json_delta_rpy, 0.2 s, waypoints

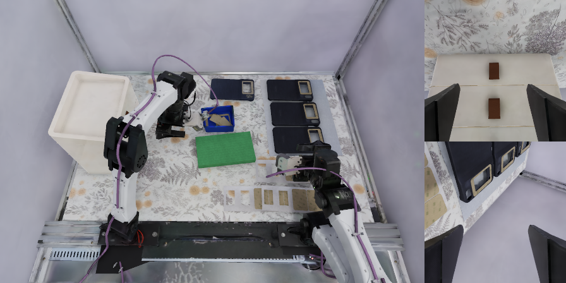R 239 -326 154, 84 0 -54, 54 0 84, 80. L 359 210 129, 0 21 -98, -100 2 1, 80. Camera -182 7 951, 51 2 -86, 1 -100 -1

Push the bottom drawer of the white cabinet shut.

{"right": {"position": {"x": -4.8, "y": -0.6, "z": -9.3}, "rotation": {"roll": 0.1, "pitch": 2.5, "yaw": -0.5}}}
